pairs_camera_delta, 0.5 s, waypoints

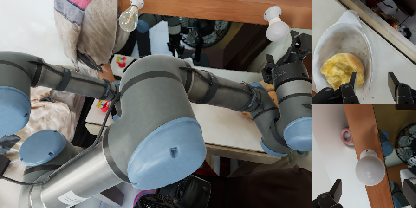R 377 -181 545, 19 -83 52, -22 48 85, 87. L 46 97 948, 25 33 91, -85 53 3, 48. Camera 913, -1 -57 -82

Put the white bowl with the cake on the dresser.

R: position x=+0 y=+0 z=+0 rotation rx=+0.1 ry=+0.0 rz=+0.0 grip=+1 | L: position x=-2 y=-14 z=-25 grip=+40
